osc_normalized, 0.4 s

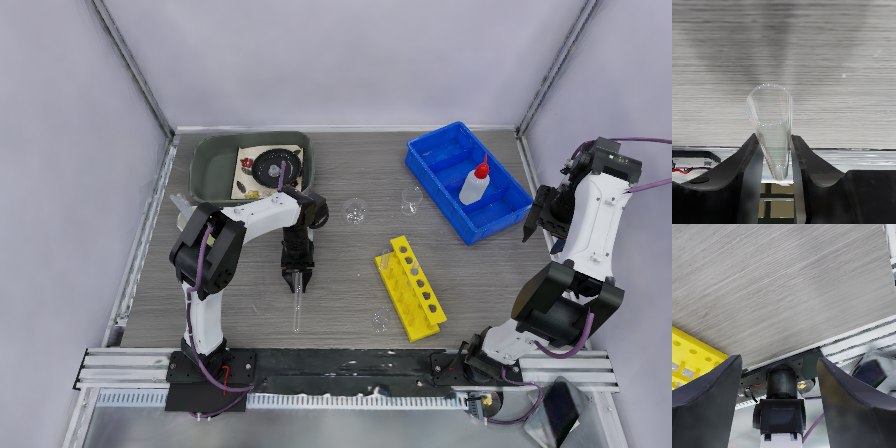R 229 -427 207, 14 -7 -99, -46 -89 0, 54. L 192 112 35, -29 2 -96, 1 -100 -2, 18. Camera -171 -10 951, 51 3 -86, 1 -100 -2

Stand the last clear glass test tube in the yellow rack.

[0.000, 0.000, 0.000, 0.000, 0.000, 0.000, -0.26, 0.004, -0.003, 0.006, 0.000, 0.000, -0.002, 1.00]
